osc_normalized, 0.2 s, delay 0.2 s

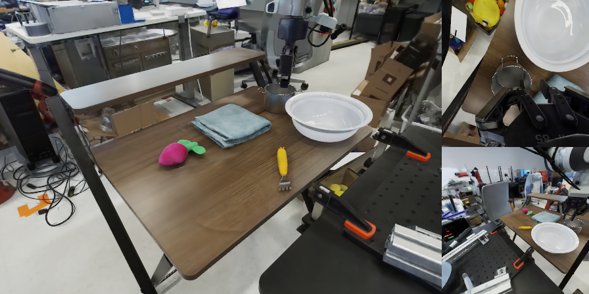R 640 -130 103, -5 9 -99, -52 85 10, 36. Camera 207 465 381, 64 -51 -58, -64 -77 -2

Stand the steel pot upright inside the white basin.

[0.006, -0.006, 0.002, -0.006, 0.002, -0.003, 0.17]
